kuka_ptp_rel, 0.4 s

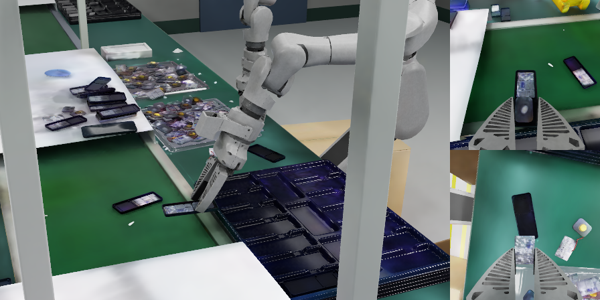R joints 42 -22 -128 -122 81 -56 10, 352 -66 73, 1 -1 -100, 99 16 1, 39. L joints 8 59 63 -76 -86 58 13, 682 381 95, 50 -5 -87, -12 -99 -1, 49. Camera 1126 1698 837, -33 -85 -40, -93 36 0

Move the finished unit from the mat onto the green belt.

R: PTP_REL {A1 -2.56, A2 5.84, A3 -0.87, A4 4.00, A5 -7.82, A6 4.08, A7 5.65}
R: GRIP(27.7)
L: PTP_REL {A1 -2.50, A2 -7.40, A3 2.10, A4 14.81, A5 4.43, A6 -2.52, A7 -3.73}
L: GRIP(38.7)
